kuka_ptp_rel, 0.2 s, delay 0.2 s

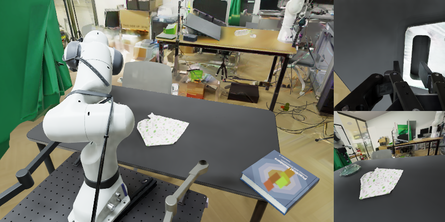R joints 27 62 21 -63 -18 130 -104, 609 529 77, 8 14 -99, -48 -86 -16, 35. Camera -403 -414 778, 77 32 -55, 39 -92 0

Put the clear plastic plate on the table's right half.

PTP_REL {A1 0.31, A2 1.11, A3 -0.25, A4 0.83, A5 -0.01, A6 0.34, A7 -0.07}
GRIP(34.3)
